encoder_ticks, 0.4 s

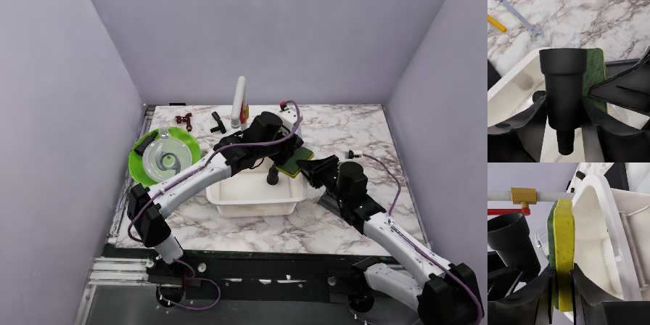R joints 27 61 35 12 -3 78, 306 -91 235, 83 50 -25, -11 -29 -95, 13. L joints -47 92 90 -28 -2 -9, 324 -37 288, 62 -61 -50, -65 -75 10, 37. Camera -162 30 974, 53 8 -85, 10 -99 -3
2360,2740,2447,2180,2017,2934,13,1508,3100,3075,1731,2029,1951,37

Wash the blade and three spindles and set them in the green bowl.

2408,2717,2511,2087,2049,2949,0,1508,3100,3075,1731,2029,1951,0
